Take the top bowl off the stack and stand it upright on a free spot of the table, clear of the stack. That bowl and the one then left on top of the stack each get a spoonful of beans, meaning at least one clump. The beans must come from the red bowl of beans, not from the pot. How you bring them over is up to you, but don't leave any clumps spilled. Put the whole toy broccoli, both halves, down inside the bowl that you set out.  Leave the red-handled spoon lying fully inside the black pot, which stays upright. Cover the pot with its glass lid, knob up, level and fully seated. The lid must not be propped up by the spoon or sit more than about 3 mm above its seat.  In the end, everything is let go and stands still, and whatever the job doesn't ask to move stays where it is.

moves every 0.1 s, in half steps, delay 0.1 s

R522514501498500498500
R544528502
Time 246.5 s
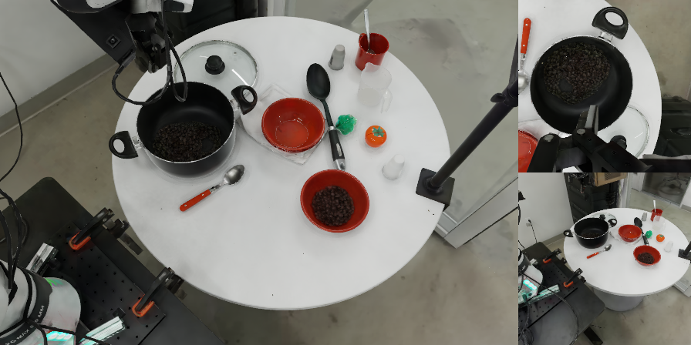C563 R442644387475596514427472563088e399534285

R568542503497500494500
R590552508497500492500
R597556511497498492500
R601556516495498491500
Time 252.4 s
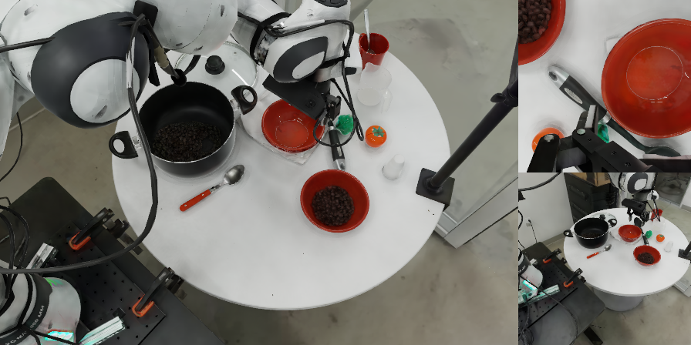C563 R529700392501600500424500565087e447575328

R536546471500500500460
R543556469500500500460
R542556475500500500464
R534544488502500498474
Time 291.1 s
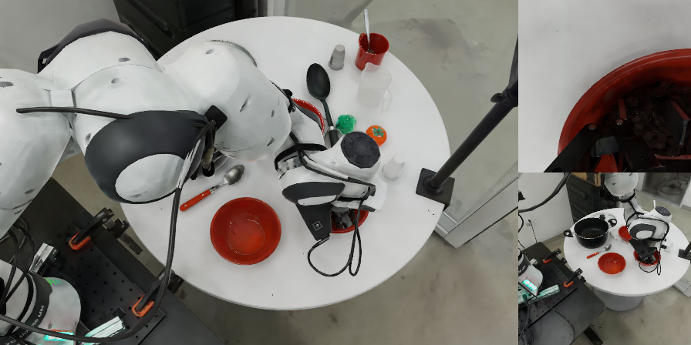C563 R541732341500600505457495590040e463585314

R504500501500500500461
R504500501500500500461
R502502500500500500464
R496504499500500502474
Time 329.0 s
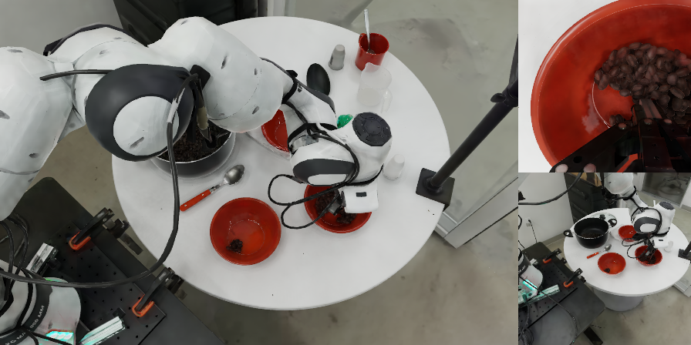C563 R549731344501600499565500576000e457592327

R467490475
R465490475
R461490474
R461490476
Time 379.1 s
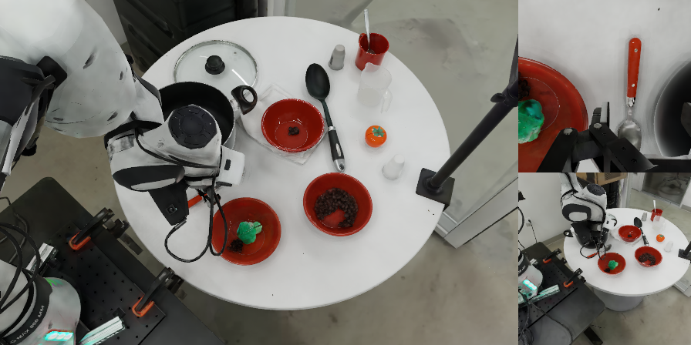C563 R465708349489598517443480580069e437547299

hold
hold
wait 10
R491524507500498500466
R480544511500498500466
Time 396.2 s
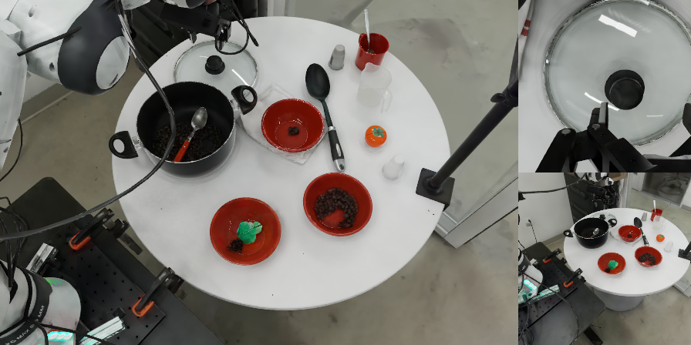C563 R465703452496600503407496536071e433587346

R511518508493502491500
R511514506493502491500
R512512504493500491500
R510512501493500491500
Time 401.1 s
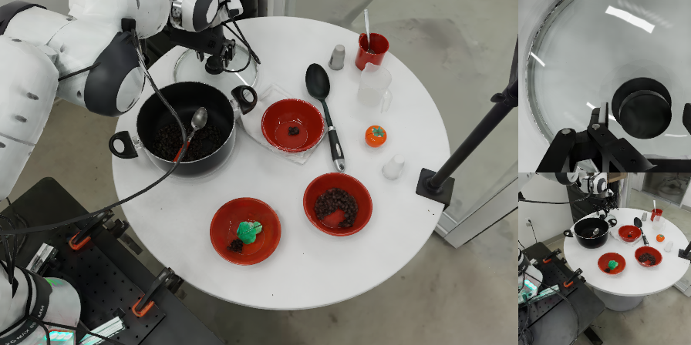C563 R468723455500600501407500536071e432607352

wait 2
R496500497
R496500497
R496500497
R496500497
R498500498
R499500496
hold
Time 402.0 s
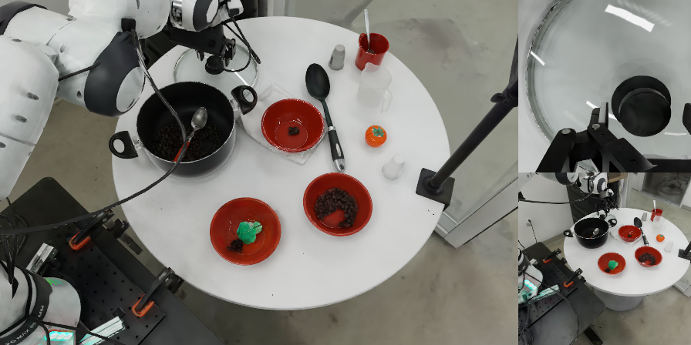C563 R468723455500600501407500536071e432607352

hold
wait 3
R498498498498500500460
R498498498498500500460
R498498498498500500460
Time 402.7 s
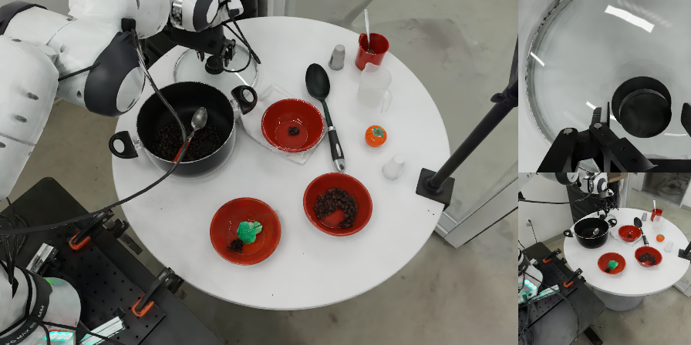C563 R468723455500600501407500536063e432607352

R498498498498500500460
R498498498498500500460
R498498498498500500460
R498498498498500500460
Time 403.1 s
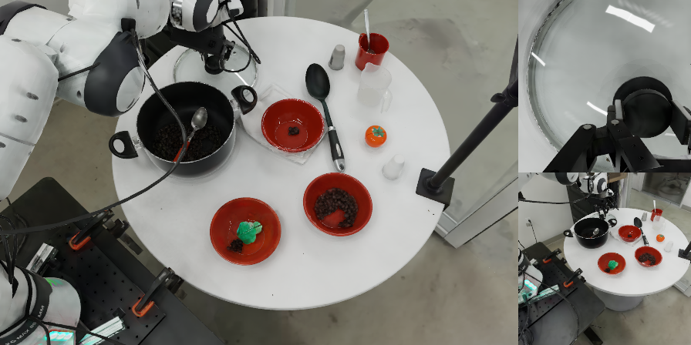C563 R468723455500600501407500536046e432607352

R498498498498500500460
hold
hold
hold
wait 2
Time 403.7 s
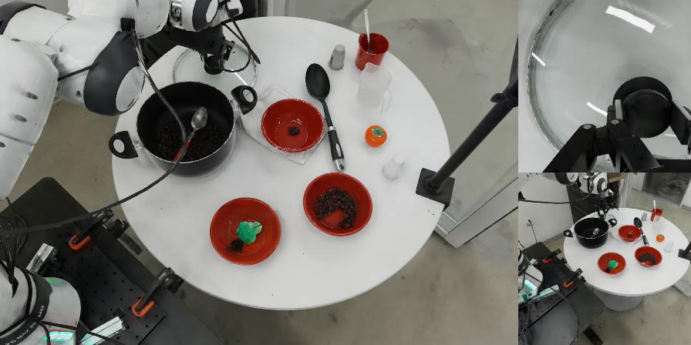C563 R467723455500600500407500536046e432607352

hold
R504498501
R504498501
R504498501
R504498501
R504474501
R504450503
R504408503502502500490
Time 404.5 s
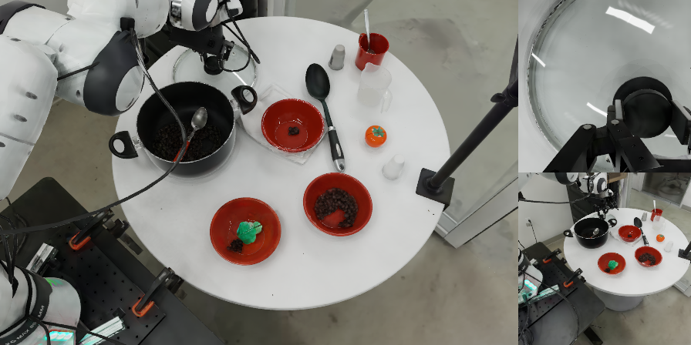C563 R468723454500600499407500536046e431606352

R501372506
R498346502502504500490
R492334497
R487338476502506502490
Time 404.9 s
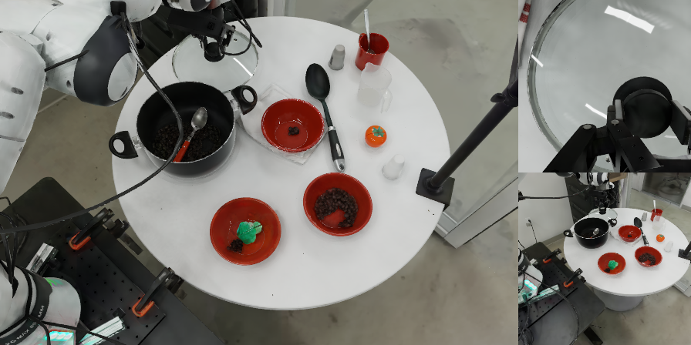C563 R469708456501600499407501536046e431598350

R482350457502506502490
R474396428502506502490
R471436405
R468468395
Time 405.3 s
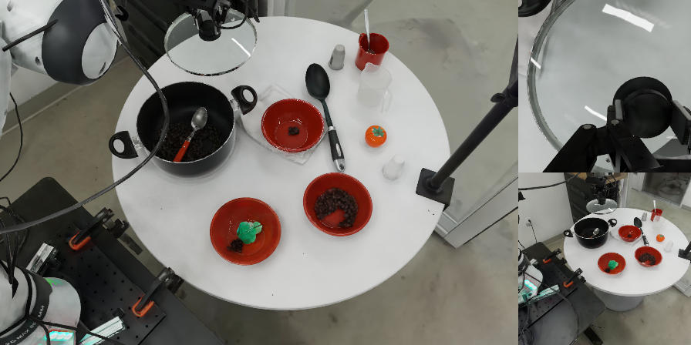C563 R468689452501600498407502538046e429583346

R468486393506504501490
R468492395508504501490
R467492399510504501490
R465490400510504499490
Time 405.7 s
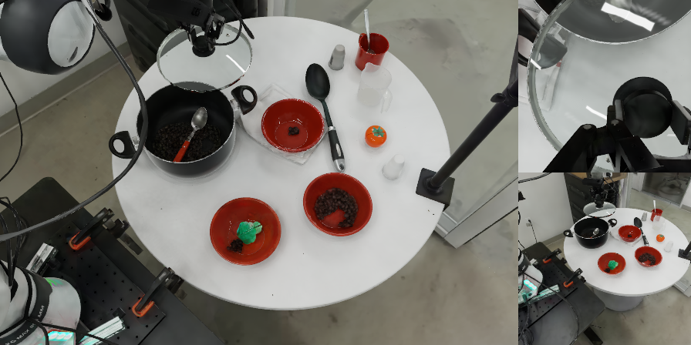C563 R465689437500600496408502539046e428570338

R465486402510502499490
R464484406512502500490
R464484406512502500490
R466484407512502498490
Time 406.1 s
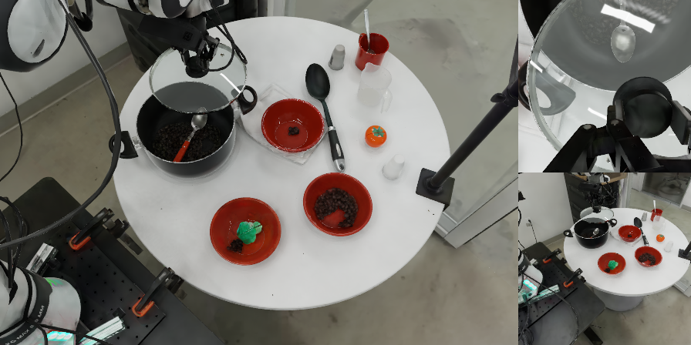C563 R461691422499600495409501541046e426561331

R468484409512502498490
R469484419512500498490
R473482432512500498490
R477480446512498498490
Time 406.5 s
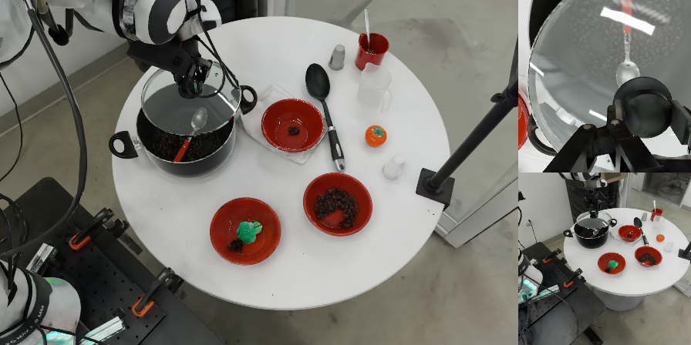C563 R457692407499600495409501542046e424554325

R481480461512498498490
R486478472512498498490
R489478488512498498490
R493480493512496498490
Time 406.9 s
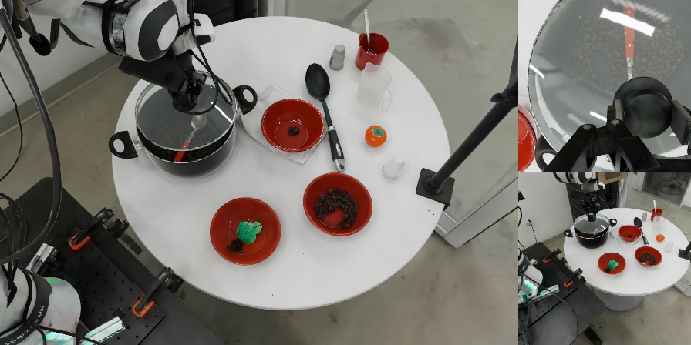C563 R455693399499600495410501543046e422550320

R492480497512496498490
R494482497512496498490
R494482497512496498490
R494482497512496498490
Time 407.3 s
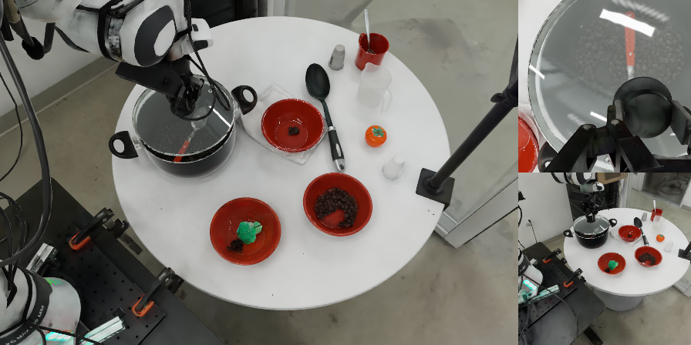C563 R454693396499600494410501544046e421549319

R494480499514496498490
R495480503514496498490
R499478510512496498490
R500478514513496496490
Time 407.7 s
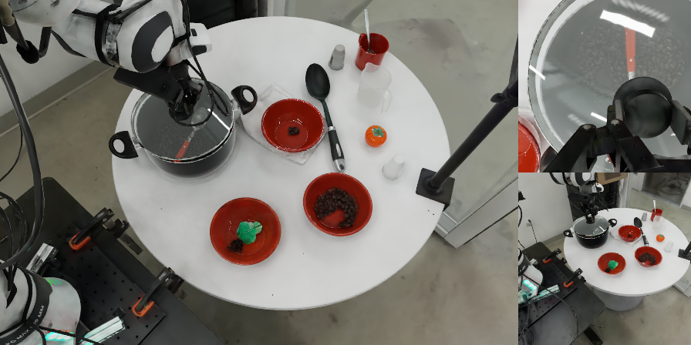C563 R453693394499600495410501544046e421548318

R500478516513496496490
R500480516512496498490
R500480516512496498490
R498482514510496497490
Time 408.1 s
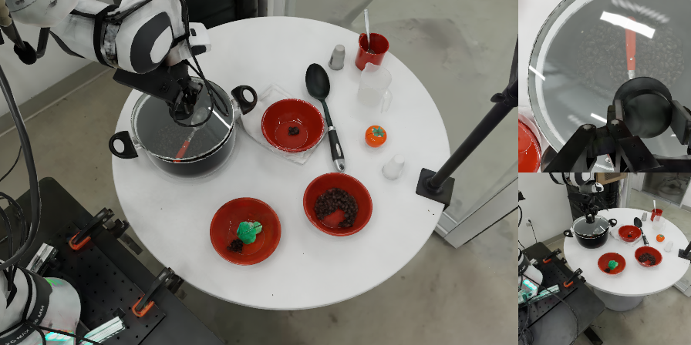C563 R454692394499600497410501544046e420547317

R497486510506496499490
R495492505
R497498504
hold
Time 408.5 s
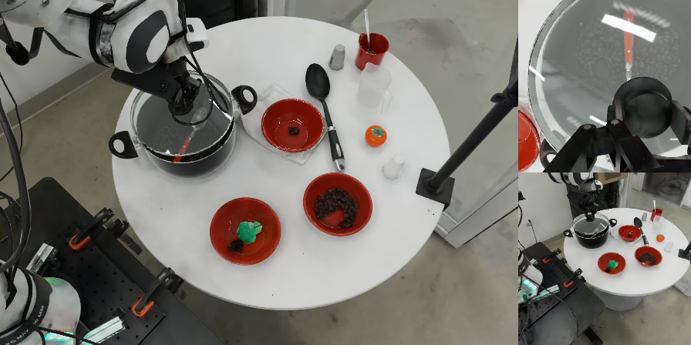C563 R453690395500600500409500542046e419546316

R500504502
R500504502
R500504502
R500504502
R502518502
R504528503
R504534503
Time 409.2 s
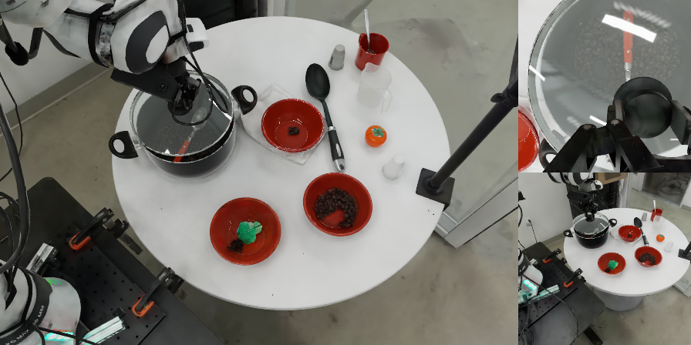C563 R453690395500600500409500542046e419546316

R504536503
R506534503
R508526503
R510524503
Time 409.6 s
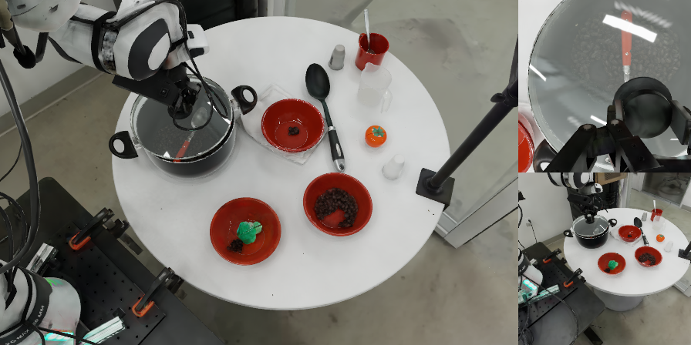C563 R452694395499600501409499542046e421548317

R512524504
R511524506
R511528506
R509522505
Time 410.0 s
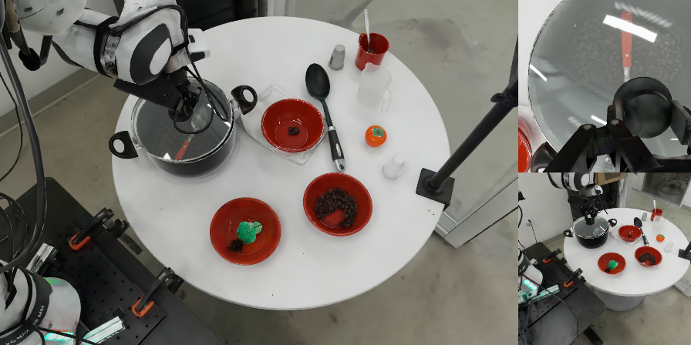C563 R452696395499600501409499542046e422549318

R511518506
R511512506
R511510506
R509510505
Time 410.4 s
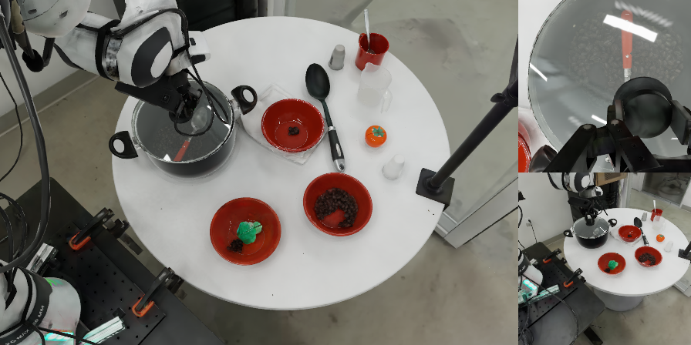C563 R453697395499600501410498543046e422550319

R509510505
R509510507
R507510507
R503506506
R499504504
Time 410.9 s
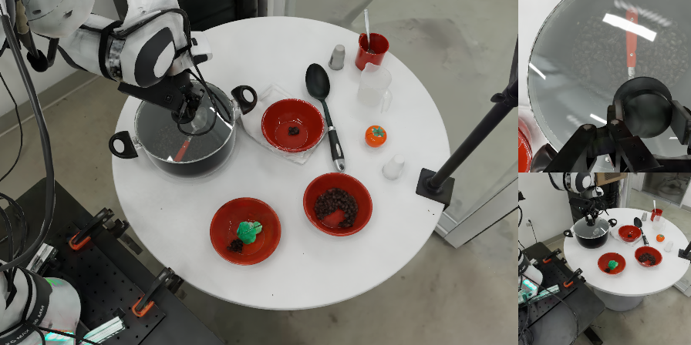C563 R454698395500600501409499541046e423550320

hold
R498502498
R498502498
R498502498500502500525
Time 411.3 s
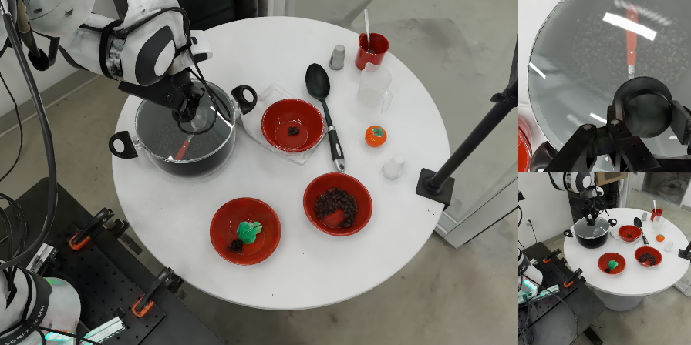C563 R454698396500600501409500542046e423550320

R498502498500502500525
R498502498500500500525
R499504496500500500518
R499504496500500500508
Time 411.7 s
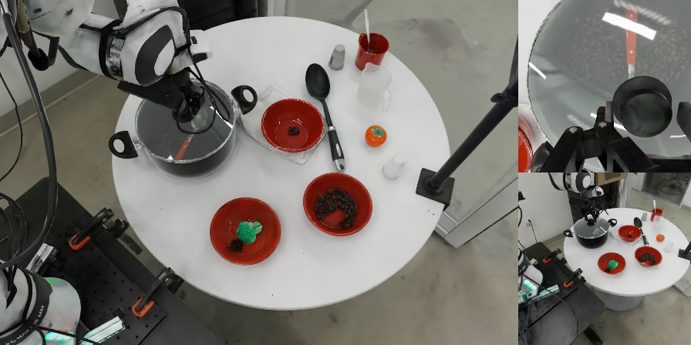C563 R454698396500600501409500542067e423550321

R499504496
R499502496
R498502498
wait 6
R499476496
R500452498
R500412498
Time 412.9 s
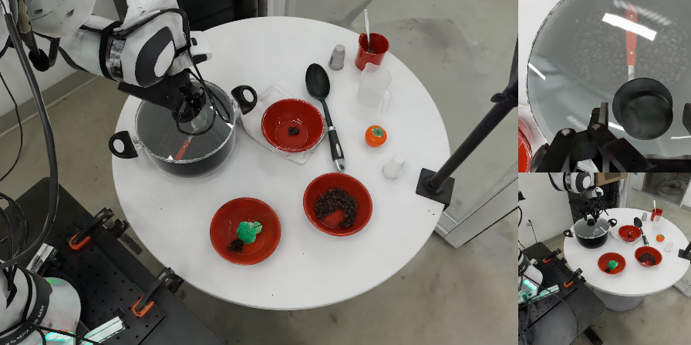C563 R454699396500600501409500542071e423551321

R497378494
R491360489
R488354484495498505500
R484376482495498505500
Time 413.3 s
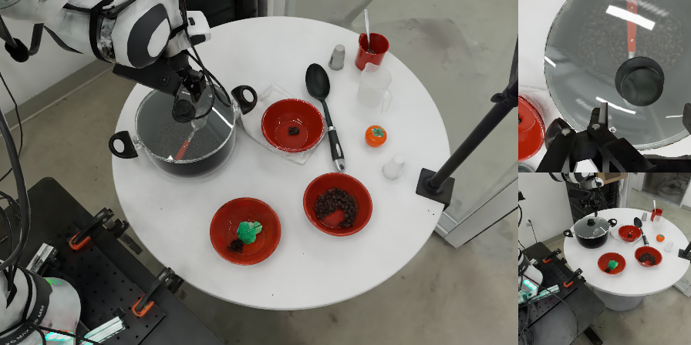C563 R456685398503600502410502543071e418545314

R486400482497498506500
R486438484497498508500
R486466484497498508500
R486484484497498508500
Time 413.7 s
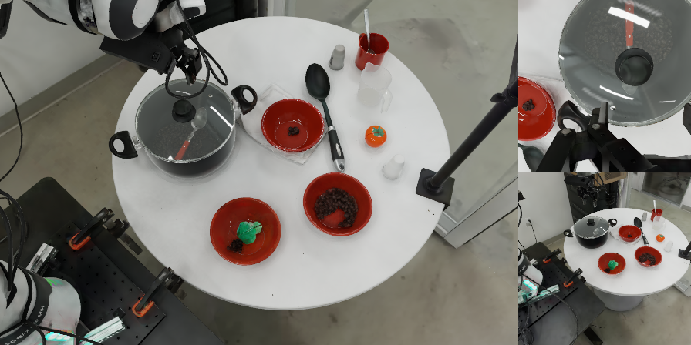C563 R455671398504600502410502543071e412541307

R486492484497498508500
R486492486497498508500
R487490488497498508500
R491488489497498506500
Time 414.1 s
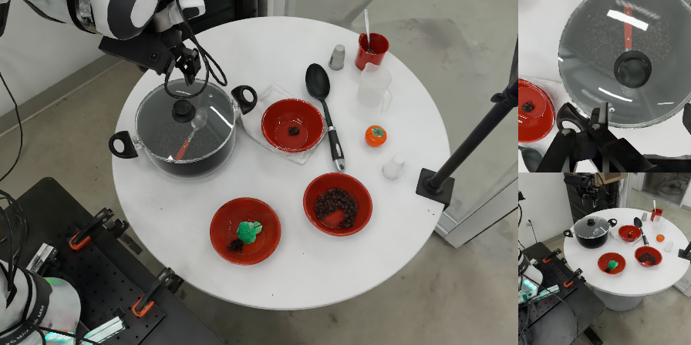C563 R455671397502600502410501543071e412540306

R495488493
R497492495
R498496500
hold
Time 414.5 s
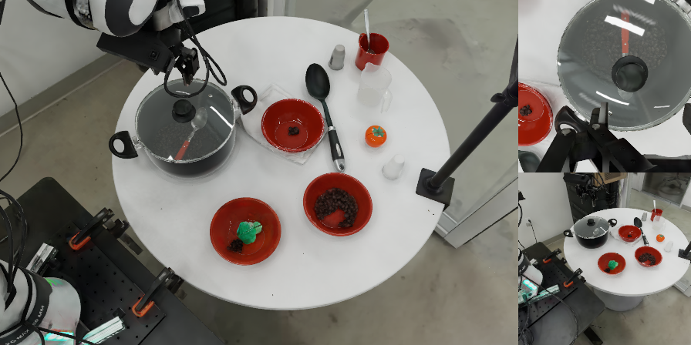C563 R454670396500600501409500542071e412540305

hold
hold
hold
hold
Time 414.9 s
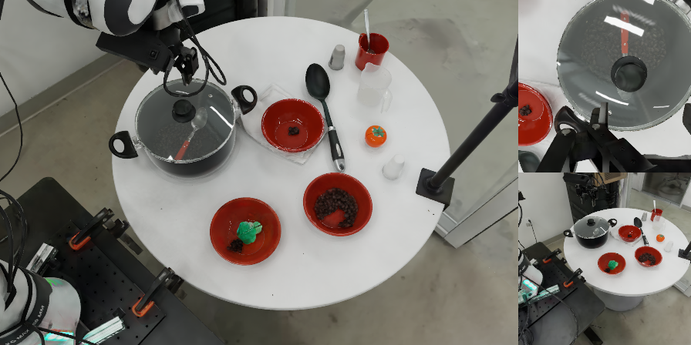C563 R454669396500600501409500542071e411540305

hold
hold
hold
hold
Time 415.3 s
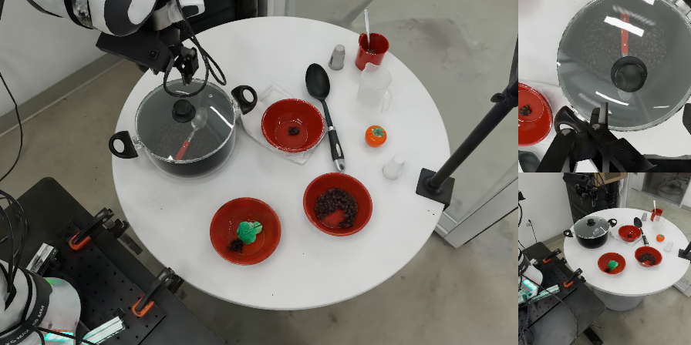C563 R454670396500600500409500542071e411540305

hold
hold
hold
hold
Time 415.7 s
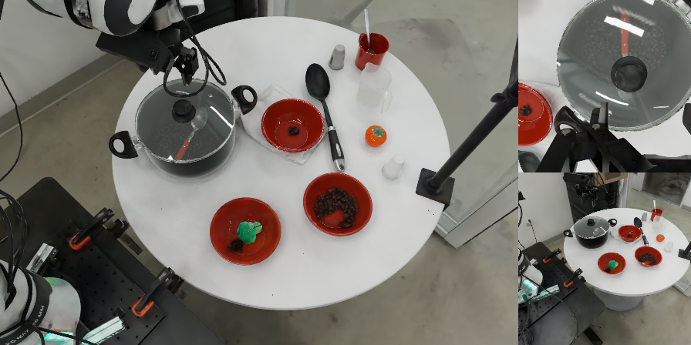C563 R454670396500600500409500542071e411540305

hold
hold
hold
hold
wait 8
done
